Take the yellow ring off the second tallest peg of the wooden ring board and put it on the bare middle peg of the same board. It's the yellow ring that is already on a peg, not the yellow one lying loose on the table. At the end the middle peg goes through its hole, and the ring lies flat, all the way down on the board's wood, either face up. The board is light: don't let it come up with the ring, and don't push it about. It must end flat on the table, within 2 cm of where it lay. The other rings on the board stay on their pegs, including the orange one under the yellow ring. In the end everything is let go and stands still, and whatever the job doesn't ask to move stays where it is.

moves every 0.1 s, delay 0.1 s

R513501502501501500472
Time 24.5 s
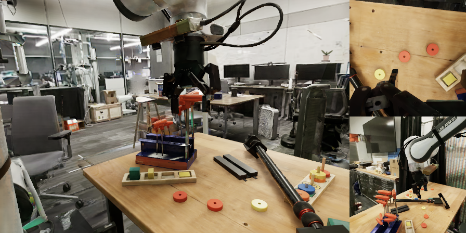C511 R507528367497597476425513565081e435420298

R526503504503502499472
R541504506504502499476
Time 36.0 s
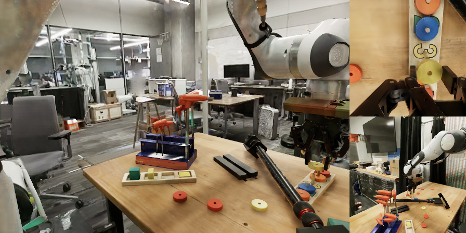C511 R590565375498600499438499578036e495448326

R490504492
R492501493
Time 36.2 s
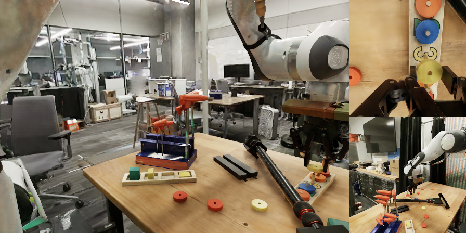C511 R589566374498600499438500578036e494448326

R493499494
R494496495
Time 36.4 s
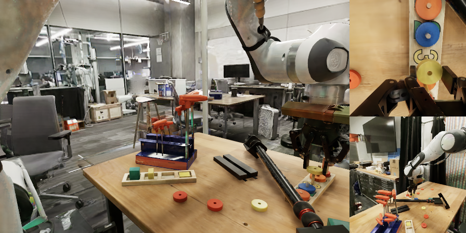C511 R589567373498600499438500578036e494448326

R495495496
R495495496
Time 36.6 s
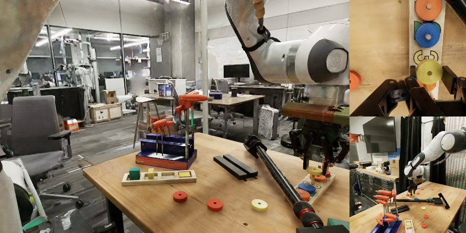C511 R589567373498600499438500578036e494448326

R495495496
R495496496
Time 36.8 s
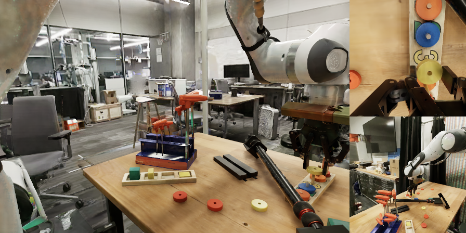C511 R589567373499600499438500578036e494447326

R496497496
R497498498
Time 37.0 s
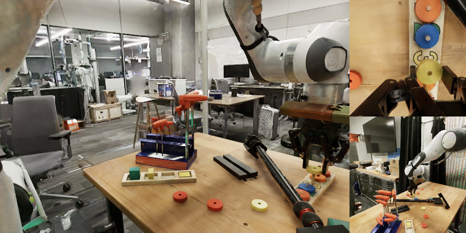C511 R588566373499600500438500578036e493446325

hold
hold
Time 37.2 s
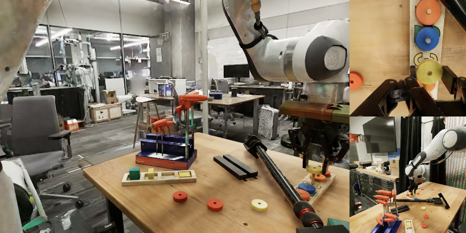C511 R587566372500600500437500578036e492445325

R501502502
R502502501
